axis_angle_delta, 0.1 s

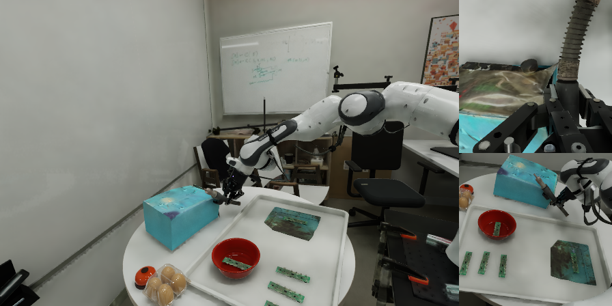R 827 -54 86, 38 35 -86, -91 33 -27, 25. Camera 302 740 590, 50 -82 -27, -86 -51 -5

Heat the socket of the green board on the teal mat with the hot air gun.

position: 0.5 -0.7 -1.8; rotation: -0.99 -0.13 0.01 2.3; gripper: 0.0
